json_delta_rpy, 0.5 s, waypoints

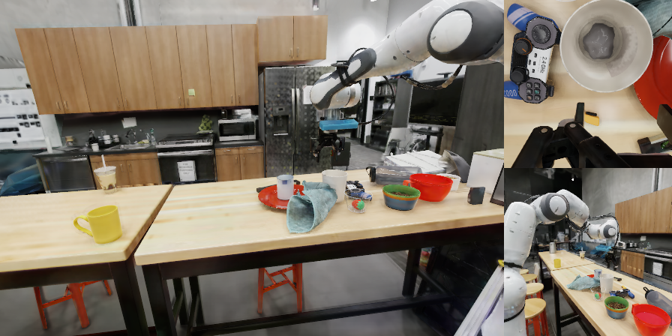R 620 -178 156, -2 1 -100, 53 85 0, 74. Camera 33 623 421, 78 -55 -28, -59 -81 -5

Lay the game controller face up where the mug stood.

{"arm": {"position": {"x": -79.1, "y": -97.3, "z": -53.8}, "rotation": {"roll": -0.5, "pitch": -1.3, "yaw": -12.1}}}
